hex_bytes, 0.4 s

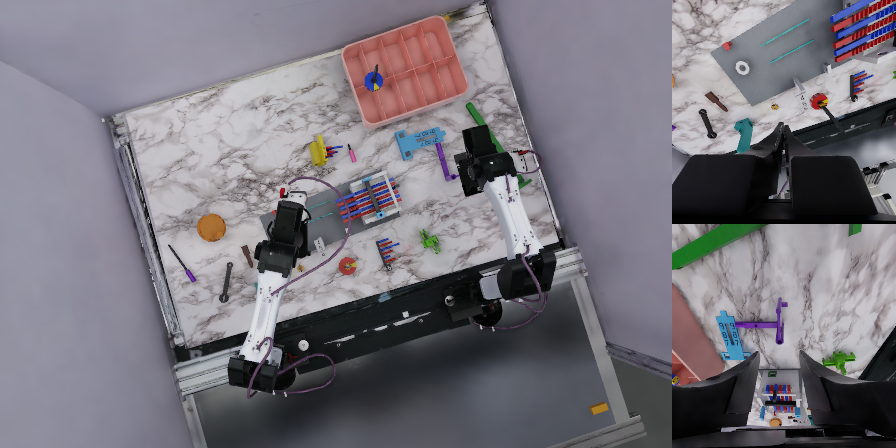R 341 1340 202, 22 97 14, 28 8 -96, 58. L -94 1294 18, 14 96 26, 99 -14 -3, 0. Camera 1462, 0 100 5, 100 0 0

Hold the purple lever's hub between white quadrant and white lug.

8008008008008008005A7800800800800800800FFF
